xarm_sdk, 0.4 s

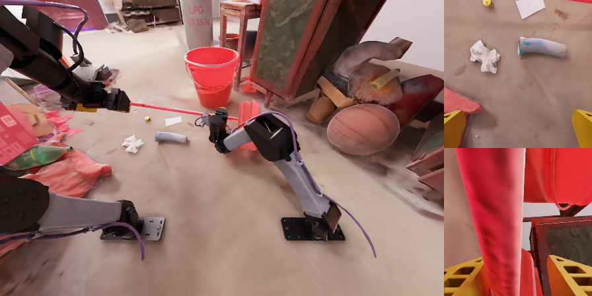R 522 5 99, 98 -18 0, -1 -9 100, 47. L 278 355 300, 46 0 -89, 0 -100 0, 93. Camera -77 9 549, 63 -1 -78, 0 -100 1
right.set_servo_cartesian([521.7, 4.7, 98.9, 90.3, -5.0, 79.8])
right.set_gripper_position(427)
left.set_servo_cartesian([277.8, 355.4, 299.9, -179.9, -27.5, 0.0])
left.set_gripper_position(850)

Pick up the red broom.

right.set_servo_cartesian([521.2, 8.4, 106.0, 88.8, -7.0, 81.4])
right.set_gripper_position(422)
